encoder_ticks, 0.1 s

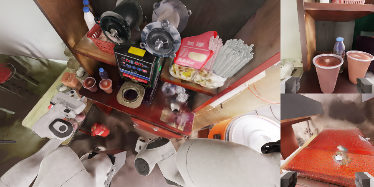R joints 54 14 11 -155 -60 145 -1, 168 -18 212, 37 -30 -88, 26 94 -21, 78. L joints -41 -90 124 -153 55 180 111, 399 529 307, 92 -31 -24, -32 -95 0, 77. Camera 138 82 991, 42 4 -91, 11 -99 0
2667,2204,2172,289,1365,3694,2039,78,1578,1019,3461,305,2676,4099,3308,77

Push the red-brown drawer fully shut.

done
